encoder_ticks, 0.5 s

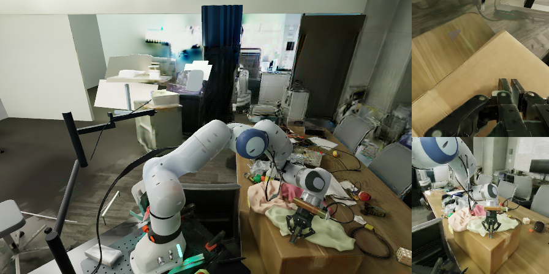R joints -13 54 -13 -84 -11 101 -30, 458 -295 277, -68 -8 -73, -18 98 6, 9. Camera -234 -537 1097, 56 70 -44, 78 -62 0
1896,2660,1903,1087,1922,3197,1703,9

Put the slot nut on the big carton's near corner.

1896,2667,1904,1090,1921,3199,1704,0
